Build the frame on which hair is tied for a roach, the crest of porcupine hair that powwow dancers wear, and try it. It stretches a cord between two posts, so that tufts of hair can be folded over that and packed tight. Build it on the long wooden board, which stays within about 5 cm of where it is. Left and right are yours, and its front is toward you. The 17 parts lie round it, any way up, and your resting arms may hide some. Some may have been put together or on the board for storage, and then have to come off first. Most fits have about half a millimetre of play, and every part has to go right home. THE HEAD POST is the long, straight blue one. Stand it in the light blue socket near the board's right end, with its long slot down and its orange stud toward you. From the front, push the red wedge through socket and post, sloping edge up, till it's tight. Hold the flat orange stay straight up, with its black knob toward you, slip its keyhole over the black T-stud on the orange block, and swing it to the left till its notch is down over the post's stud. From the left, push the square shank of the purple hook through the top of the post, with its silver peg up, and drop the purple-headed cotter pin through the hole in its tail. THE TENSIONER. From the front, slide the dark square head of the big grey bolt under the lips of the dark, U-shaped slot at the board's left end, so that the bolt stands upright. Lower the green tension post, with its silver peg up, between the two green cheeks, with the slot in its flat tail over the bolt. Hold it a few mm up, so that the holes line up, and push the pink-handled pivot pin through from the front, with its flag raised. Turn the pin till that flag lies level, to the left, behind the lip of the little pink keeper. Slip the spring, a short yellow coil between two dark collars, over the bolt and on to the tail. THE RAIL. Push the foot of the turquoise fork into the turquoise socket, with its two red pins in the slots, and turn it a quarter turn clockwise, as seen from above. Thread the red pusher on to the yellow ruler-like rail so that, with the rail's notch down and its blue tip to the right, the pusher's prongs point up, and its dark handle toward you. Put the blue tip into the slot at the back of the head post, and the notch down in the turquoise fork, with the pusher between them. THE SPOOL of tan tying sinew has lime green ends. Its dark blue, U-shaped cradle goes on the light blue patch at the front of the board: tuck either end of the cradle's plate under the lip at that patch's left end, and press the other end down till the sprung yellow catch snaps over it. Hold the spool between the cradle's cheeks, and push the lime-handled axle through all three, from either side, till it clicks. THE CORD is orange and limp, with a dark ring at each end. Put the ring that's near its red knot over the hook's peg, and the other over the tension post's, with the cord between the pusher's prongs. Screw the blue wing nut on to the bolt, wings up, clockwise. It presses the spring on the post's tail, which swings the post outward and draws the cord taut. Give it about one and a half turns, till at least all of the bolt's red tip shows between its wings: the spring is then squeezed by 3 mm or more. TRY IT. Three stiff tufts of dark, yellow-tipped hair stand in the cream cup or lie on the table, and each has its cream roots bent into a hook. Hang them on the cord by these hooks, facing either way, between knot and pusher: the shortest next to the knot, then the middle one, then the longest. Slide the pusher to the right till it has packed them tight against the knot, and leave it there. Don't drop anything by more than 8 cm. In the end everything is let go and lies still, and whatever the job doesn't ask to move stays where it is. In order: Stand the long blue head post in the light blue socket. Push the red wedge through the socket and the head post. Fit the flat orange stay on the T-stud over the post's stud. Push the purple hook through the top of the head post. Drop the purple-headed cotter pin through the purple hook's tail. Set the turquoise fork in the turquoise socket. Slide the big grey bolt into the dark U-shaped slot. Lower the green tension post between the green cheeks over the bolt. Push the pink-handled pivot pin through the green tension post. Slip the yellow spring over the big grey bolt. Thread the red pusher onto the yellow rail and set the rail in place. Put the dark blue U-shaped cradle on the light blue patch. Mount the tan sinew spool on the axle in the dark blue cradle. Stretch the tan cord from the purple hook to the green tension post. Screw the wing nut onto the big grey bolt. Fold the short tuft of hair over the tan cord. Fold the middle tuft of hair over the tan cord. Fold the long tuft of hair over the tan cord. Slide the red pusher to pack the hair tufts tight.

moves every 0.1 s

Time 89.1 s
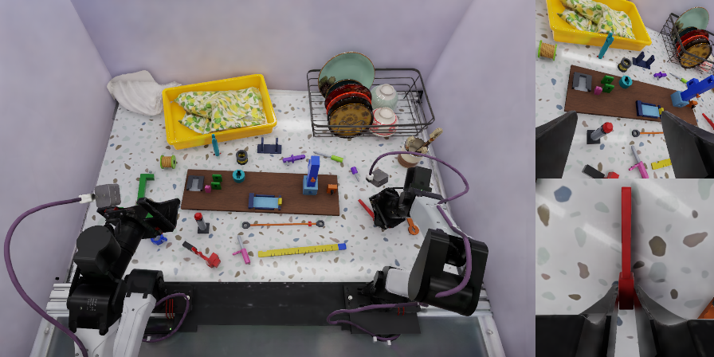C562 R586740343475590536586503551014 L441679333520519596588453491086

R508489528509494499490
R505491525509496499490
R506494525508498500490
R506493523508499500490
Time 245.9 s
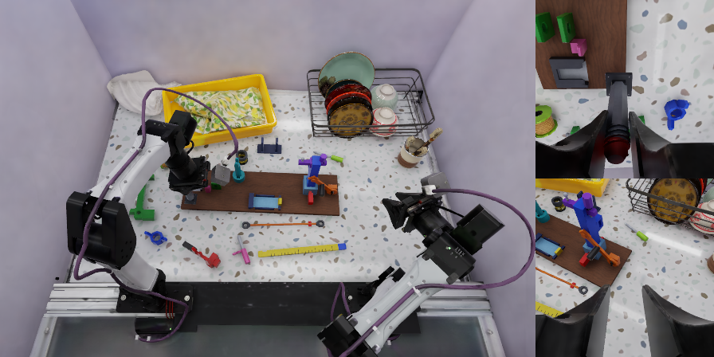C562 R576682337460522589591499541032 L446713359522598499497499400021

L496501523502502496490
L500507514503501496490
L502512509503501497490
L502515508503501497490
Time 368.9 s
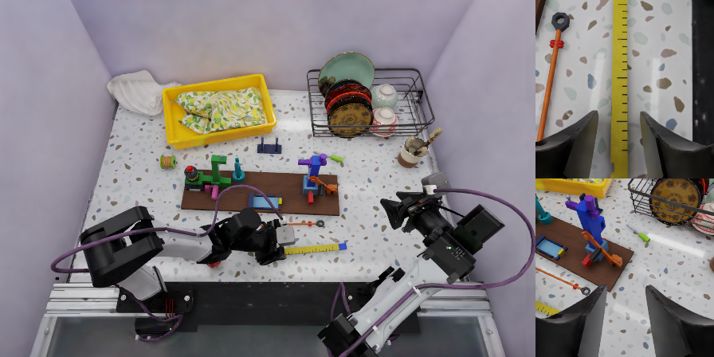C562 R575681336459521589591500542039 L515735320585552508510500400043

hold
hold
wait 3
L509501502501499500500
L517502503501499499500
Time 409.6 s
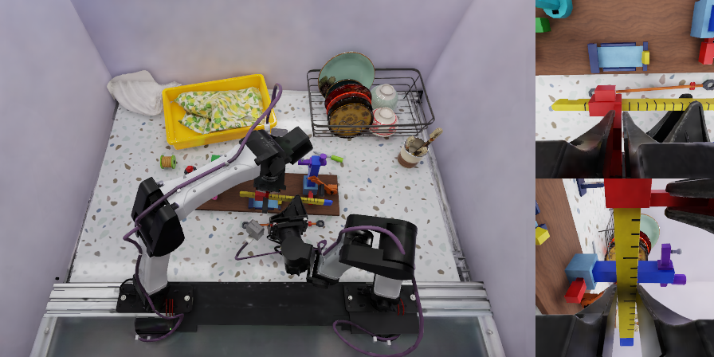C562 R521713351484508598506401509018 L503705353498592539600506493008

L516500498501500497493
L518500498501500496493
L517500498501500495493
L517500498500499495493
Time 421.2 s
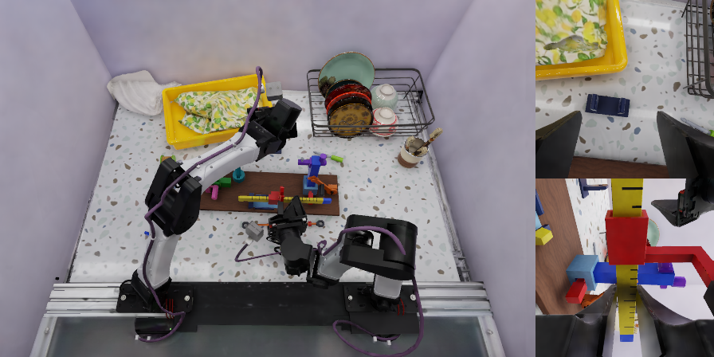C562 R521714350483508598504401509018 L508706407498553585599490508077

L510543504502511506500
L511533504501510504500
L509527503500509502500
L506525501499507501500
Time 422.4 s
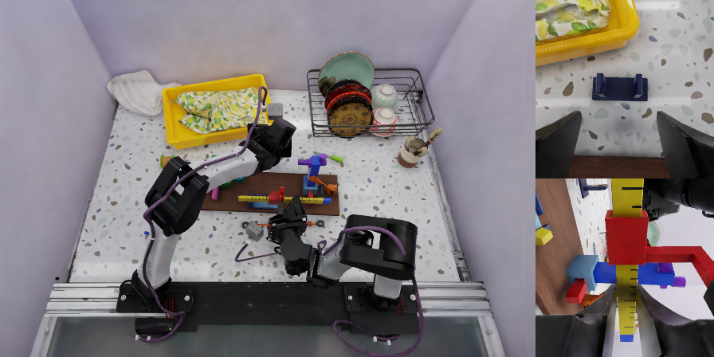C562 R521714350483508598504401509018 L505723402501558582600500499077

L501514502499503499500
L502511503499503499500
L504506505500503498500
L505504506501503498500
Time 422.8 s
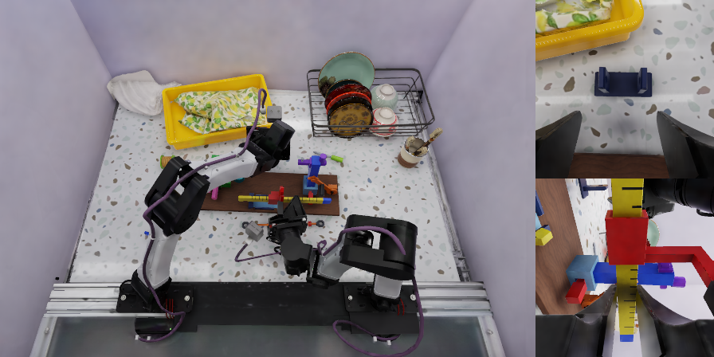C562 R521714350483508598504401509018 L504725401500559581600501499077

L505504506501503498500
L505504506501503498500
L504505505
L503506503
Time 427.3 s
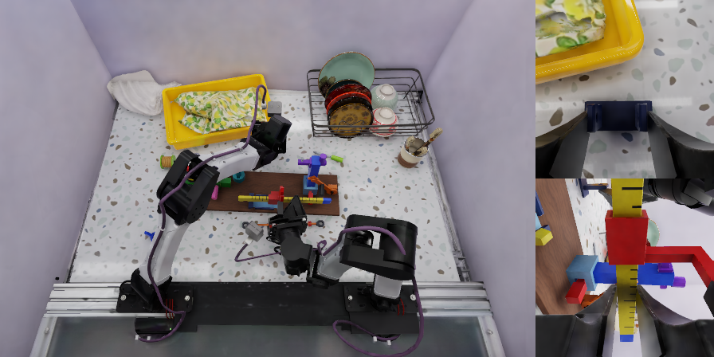C562 R521714350483508598505401509018 L505731412503558582600499497056

L503467483494498494490
L507455476494498488490
L511446472495497483490
L507434476499496481490
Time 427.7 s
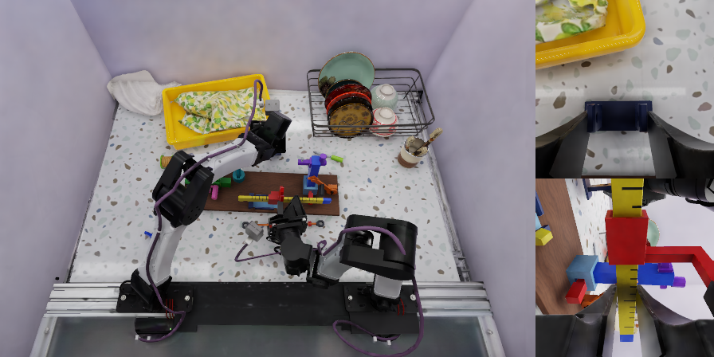C562 R521714350483508598505401509018 L505726408504564577600494500056

L502431478501496481490
L497434479501496482490
L495451482500496486490
L488459481499497489490
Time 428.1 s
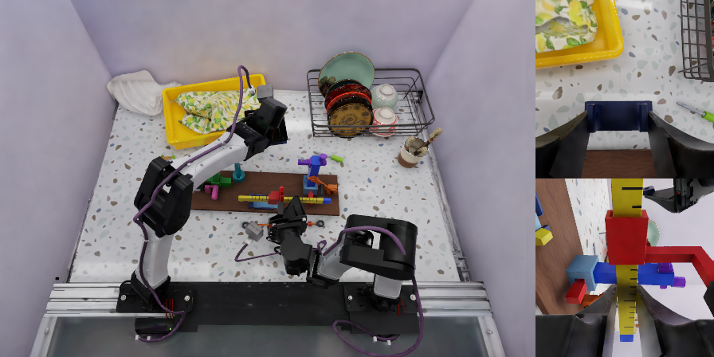C562 R521714350483508598505401509018 L506709405511560579598479502056

L483463481499497491490
L476461481499496492490
L477464485500496493490
L474460485501496494490
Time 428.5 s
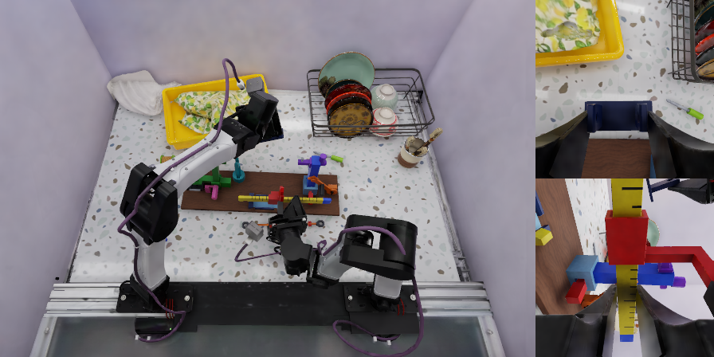C562 R521714350483508598505401509018 L502697402514558580596471504056

L472463482501497495490
L467465479500497497490
L472472482499497498490
L470471480499497498490
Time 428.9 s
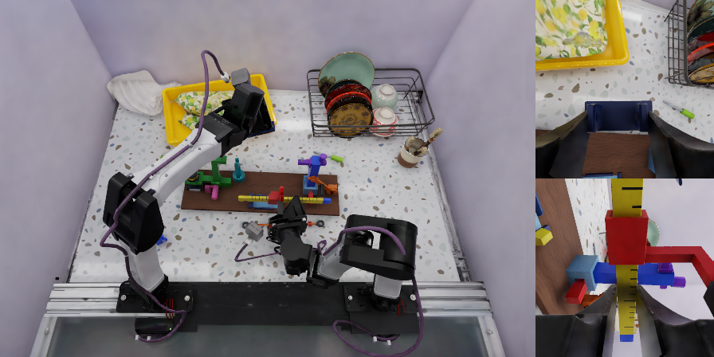C562 R521714350483508598505401509018 L495687399513556582595468506056

L469473476499497500490
L465472472498497501490
L470475475
R500489502502501496490 L468477472
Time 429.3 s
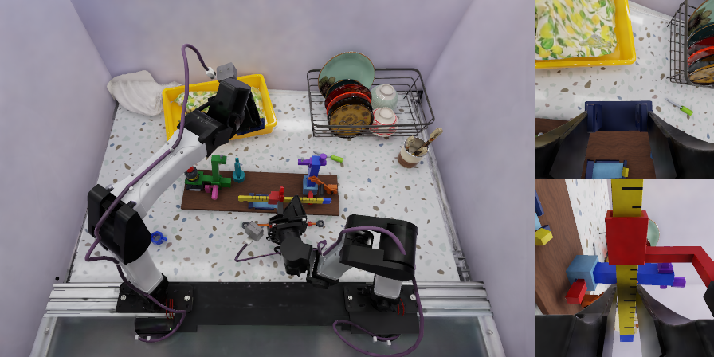C562 R521714350483508598505401509018 L488680395512556582594468508056

R499479503505501492490 L467482470497498502490
R498469505507502489490 L463483465496498503490
R500470505507502490490 L468487469496499503490
R500469507505502492490 L468488466496499503490
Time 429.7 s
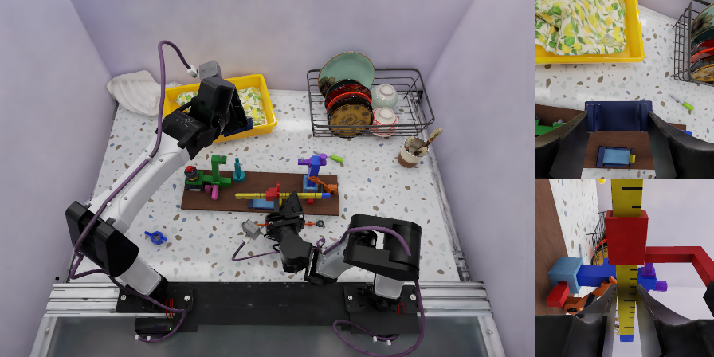C562 R519708351483505598497400505018 L479672388510556583594468511056

R501469509503502494490 L468492464495499503490
R499467511502502495490 L465495460494499504490
R499475509501501495490 L470497466495500504490
R496478511500500494490 L470497464495499502490
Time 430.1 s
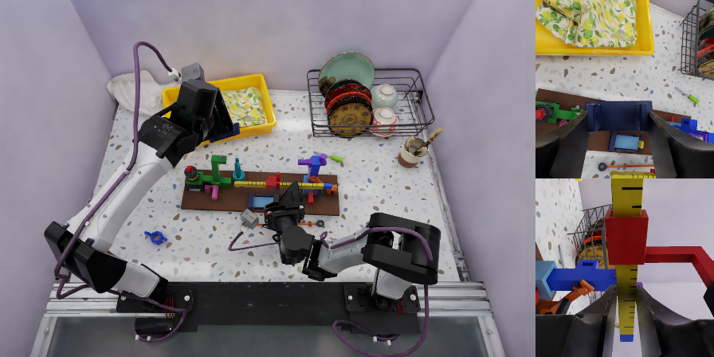C562 R519698354486501599499400501018 L471667380508557582594469513056

R495480514499499494490 L470499461494499501490
R493474518499499495490 L467502457493499501490
R494477514499498497490 L473502464494499501490
R492478517499497497490 L473500464496498499490
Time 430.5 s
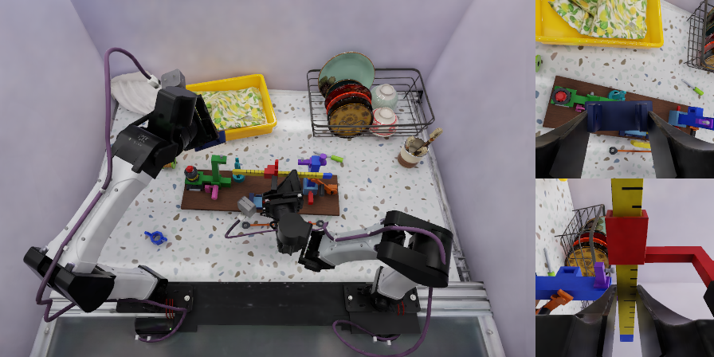C562 R518691358488501599499400501018 L464664372507559581594469515056

R490482521499497497490 L472501464497497498490
R488482526500497498490 L469502463498497497490
R485482533 L476502471498497498490
R482486537500497500490 L487503481
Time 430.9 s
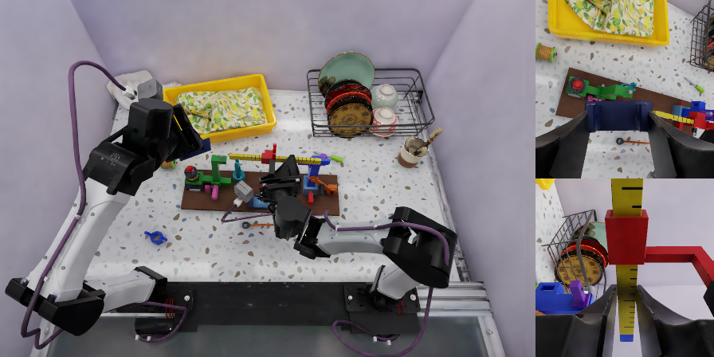C562 R517684365488500599501400500018 L455661364506557582593466517056

R482494533500497498490 L497508490497500500490
R479503535499497497490 L500513495495500500490
R478509536500497498490 L501513496496500500490
R480508531500497498490 L500511497496500500490
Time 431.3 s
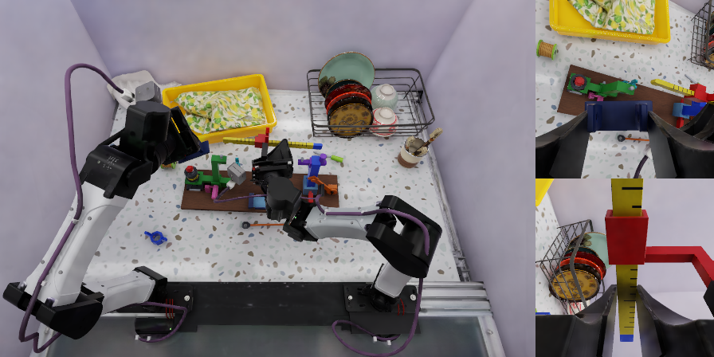C562 R511683378489499599502400499018 L455662362506559581593467518056

R482516529501498499490 L500508498
R483521525502498501490 L500502499
R483527519502499502490
R486534514502499502490
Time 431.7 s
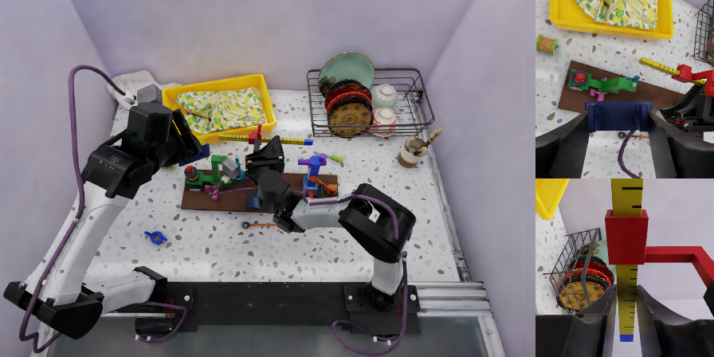C562 R507692385489501599500400501018 L455664361506560580592467518056

R491532504502499502490
R494526498503499503490
R496514496503499503490
R499513494502499503490
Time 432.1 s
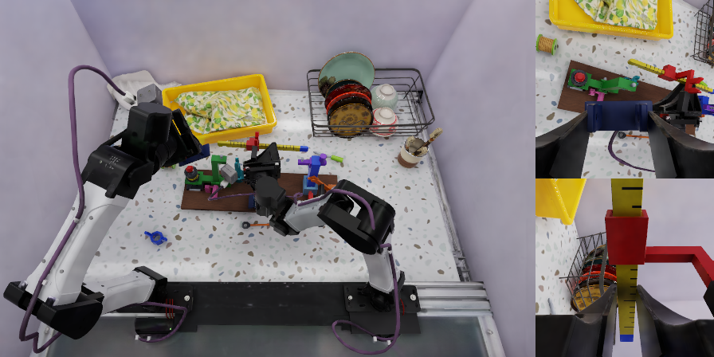C562 R506700386489500599501400500018 L455664361506560580592467518056

R499514492
R499518490
R498517491
R497516491500499498490
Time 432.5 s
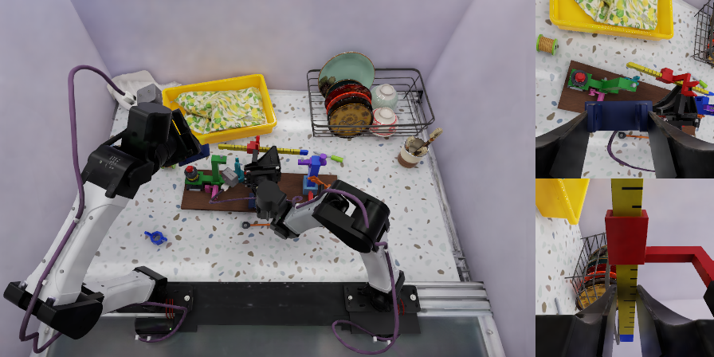C562 R506703385489499599502400499018 L455664361506560580592467518056

R498513491
R498513491500499498490
R498515491499499497490
R498515491498499497490
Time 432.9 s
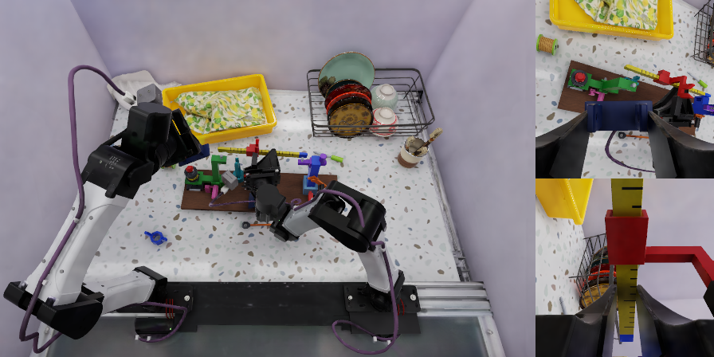C562 R505705384489499599502400499018 L455664361506560580592467518056

R498515491498499497490
R499513492499499497490
R499512493499499497490
R500510494
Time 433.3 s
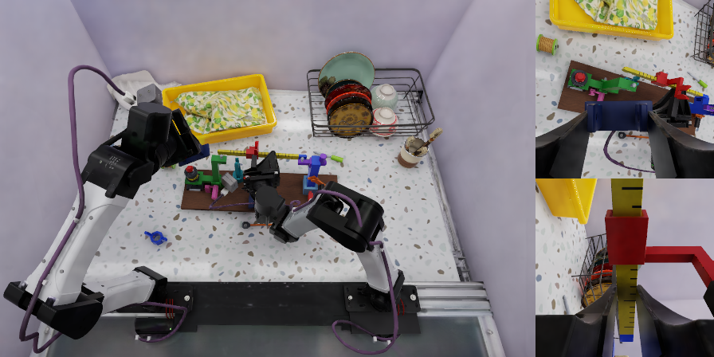C562 R505707383488500599501400500018 L455664361506560580592467518056

R500508494
R500507494
R499507494
R499506495
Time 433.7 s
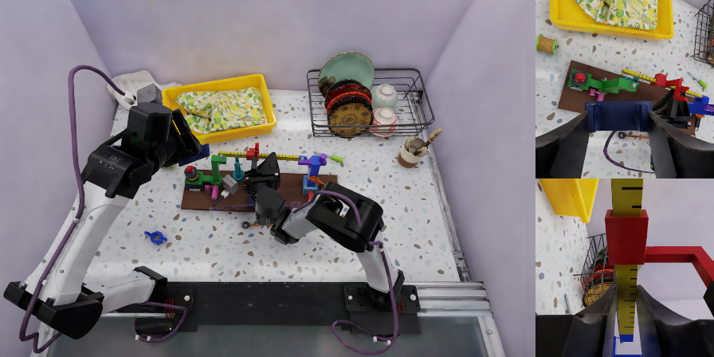C562 R505708382488500599501400500018 L455664361506560580592467518056

R499504497
R500502499
hold
hold
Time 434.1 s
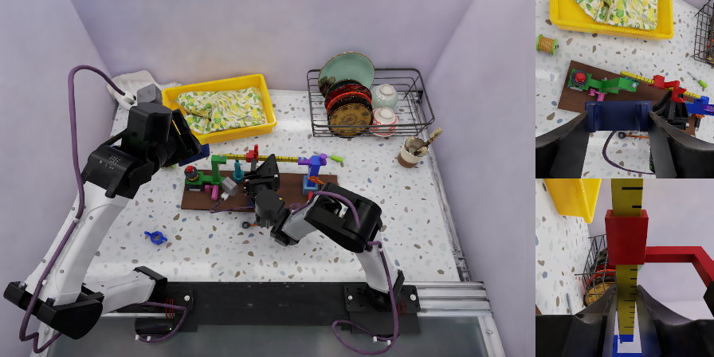C562 R505709382487500599500400500018 L455664361506560580592467518056

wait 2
R500502500
R500503500
R500505500
R500505500499500501490
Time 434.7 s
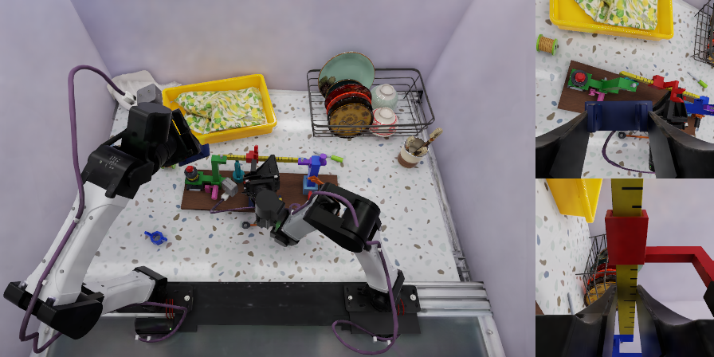C562 R505710382488501599499400501018 L455664361506560580592467518056

R500505499
R500505499
R500506499
R500507499
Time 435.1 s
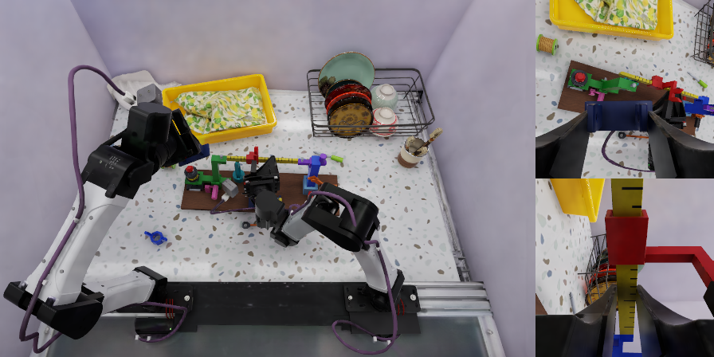C562 R505711382488501599499400501018 L455664361506560580592467518056

R500506499
R500506499
R499503499
R499502499
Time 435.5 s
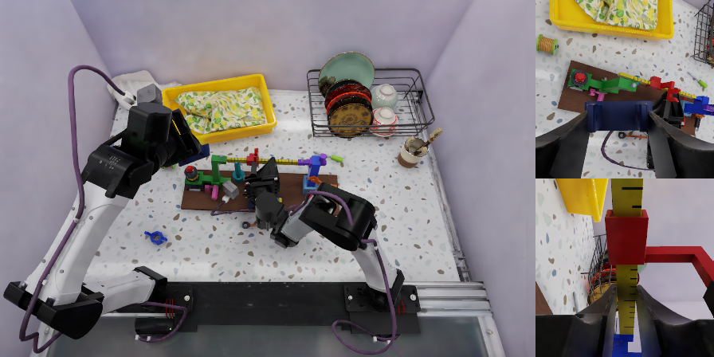C562 R505713382488502599498400501018 L455664361506560580592467518056

hold
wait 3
R499502499500500504490
R499504500500500506490
R500506500500500506490
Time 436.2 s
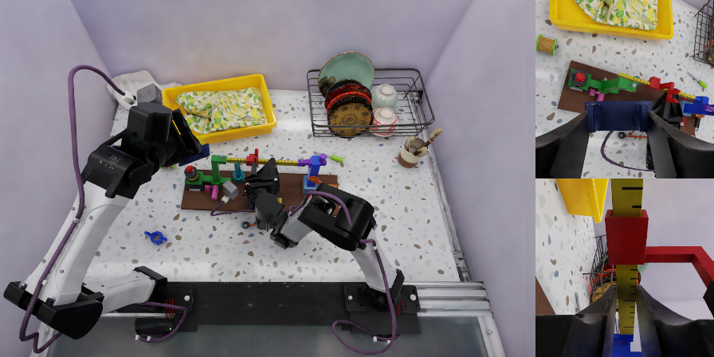C562 R505714381488501599500400501018 L455664361506560580592466518056

R502506501500500504490
R504504501
R506504502500500501490
R505502502
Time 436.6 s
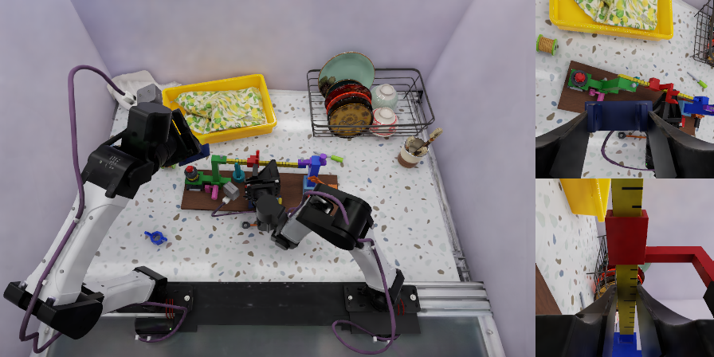C562 R506715381488501599502400501018 L455664361506560580592466518056

R504502503
R503501503
R503501503
R503501503
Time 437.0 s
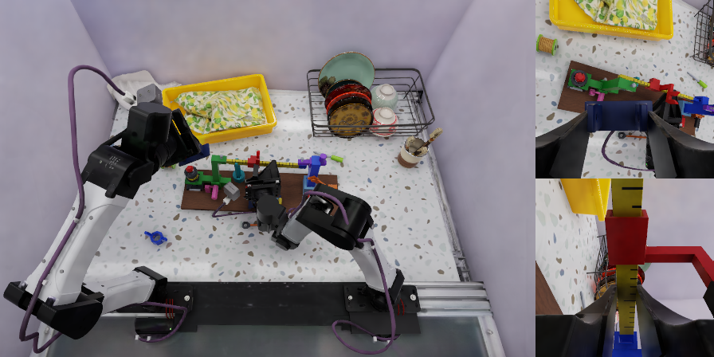C562 R506715381488501599502400501018 L455664361506560580592466518056

R502501504
R502501503
R501501502
R501501502
R501500502
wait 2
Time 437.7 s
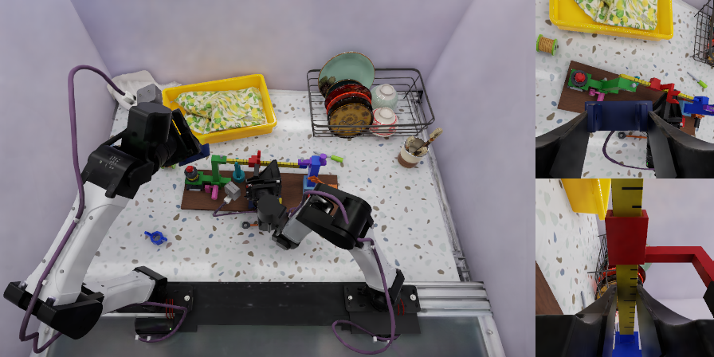C562 R506716381488501599502400501018 L455664361506560580592466518056

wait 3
R501499500
R503499500
R504499500
R506499500
R506498500
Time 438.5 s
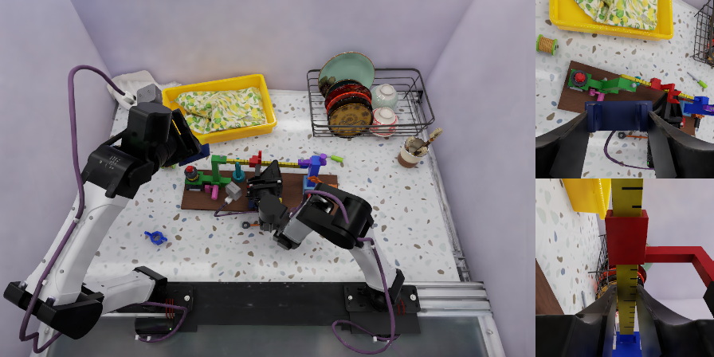C562 R507716381487501599503400501018 L455664361506560580592466518056

R507499499
R506498499
R505498499
R504498500
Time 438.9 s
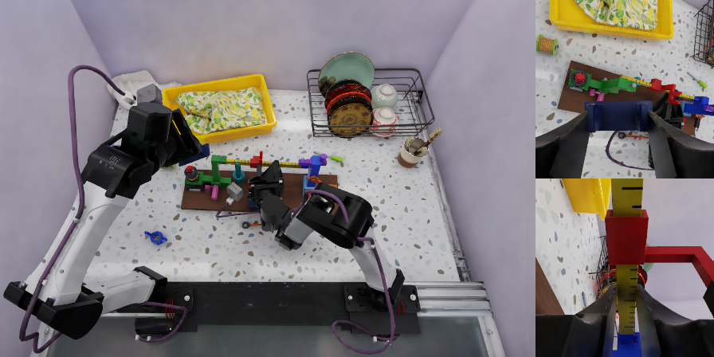C562 R508716381486500599504400501018 L455664361506560580592466518056

R503498500
R503498499
R504497499
R504497500
R503497499
R503498500
R503498500
R503498500
R503498499
R503498499
R503498500
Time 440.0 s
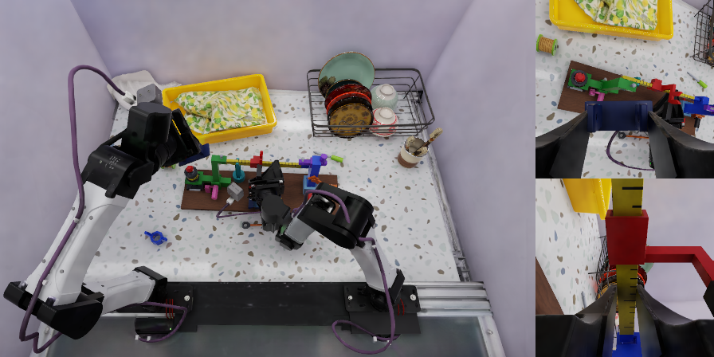C562 R508716381486501599503400501018 L455664361506560580592466518056

R502498500
hold
hold
hold
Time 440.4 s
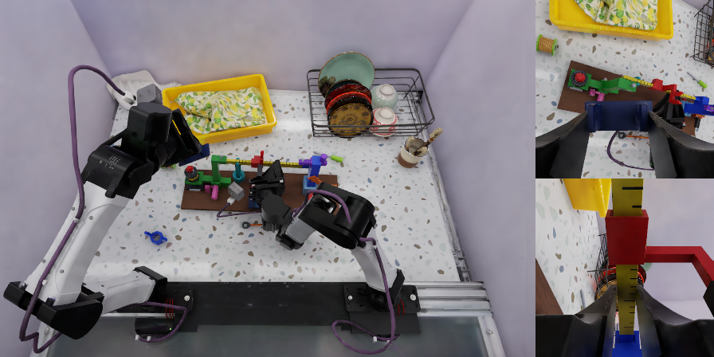C562 R508716381486501599502400502018 L455664361506560580592466518056

hold
R502499500
R504498500
R506498499
R508499499
R510499499
R511499499
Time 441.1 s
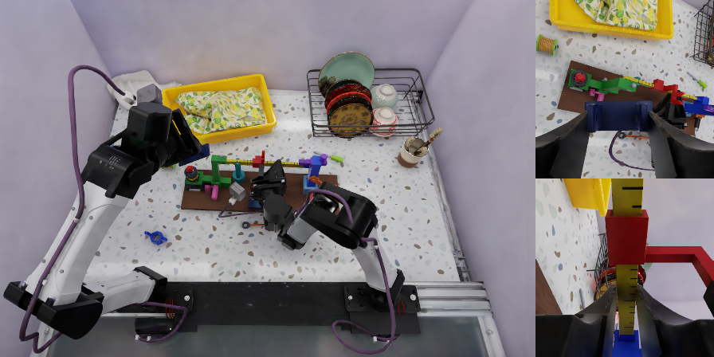C562 R509716381486502599502400502018 L455664361506560580592466518056

R512499499
R509499499
R510500499501500500490
R511500499501500499490
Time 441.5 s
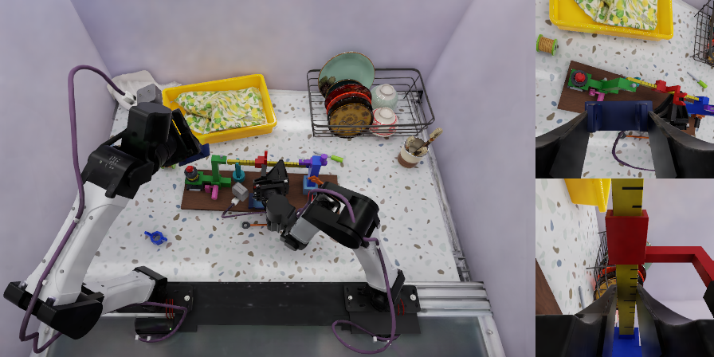C562 R511716381486502599501400502018 L455664361506560580592466518056

R511502499500501497490
R510504499500501496490
R508504499500502496490
R508504499500502497490
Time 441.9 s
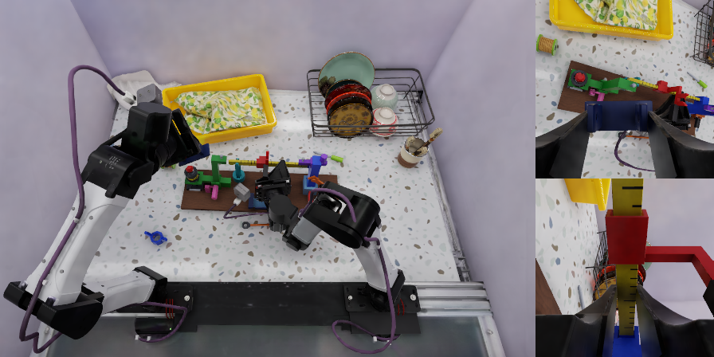C562 R513716381485501599501400502018 L455664361506560580592466518056

R507504499500502497490
R506504499500502497490
R505504499500502497490
R504504499500501497490
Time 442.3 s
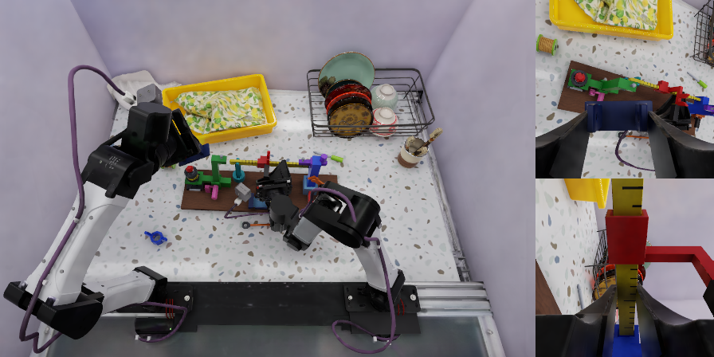C562 R513716381485501599501400501018 L455664361506560580592466518056

R504504499500501497490
R504504499499501497490
R502503499
R502502500
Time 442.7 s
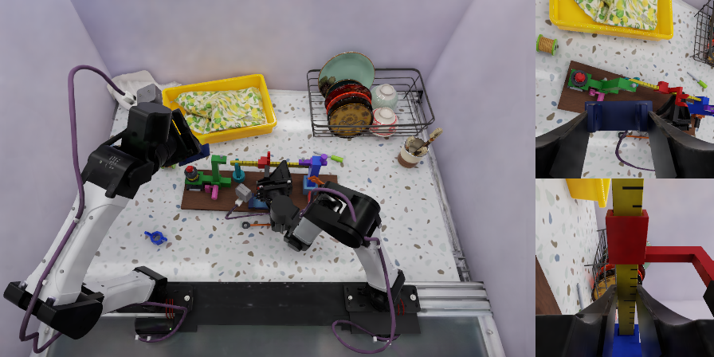C562 R514716381485502599500400502018 L455664361506560580592466518056

R502502500
R502502500
R502502500
R502502500
R502502500
R502502500
R502502500
R502502500
R502502500
R502502500500501499514
R502502500500501499507
R502502500500501499506
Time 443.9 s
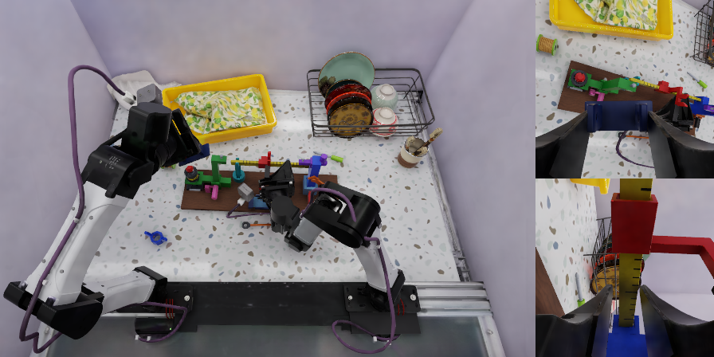C562 R517717380492503600496400502026 L455664361506560580592466518056

R491499501501496503500
R486498502501493504500
R485498502501492504500
R486498502501493504500
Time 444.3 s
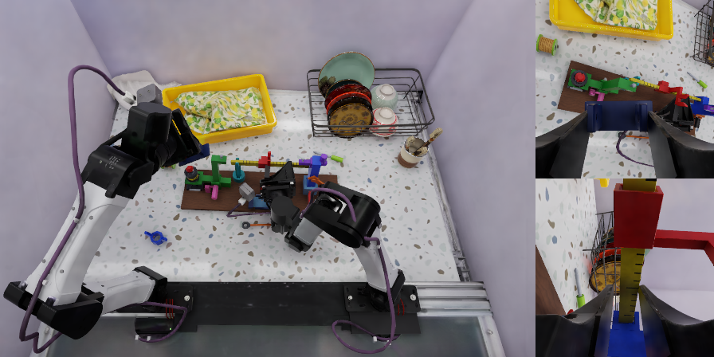C562 R518717380493503600495400503025 L455664361506560580592466518056

R482499501500493504500
R478500501500495503500
R477500500500496503500
R477503499499497502500
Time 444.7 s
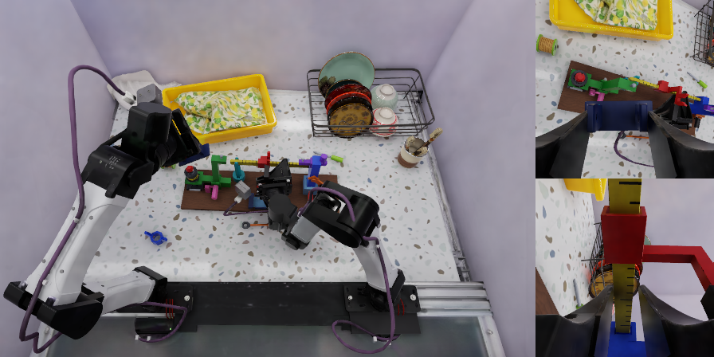C562 R514715382490501599498400501025 L455664361506560580592466518056

R478505496499497500500
R477504495499497500500
R479505496
R480505496
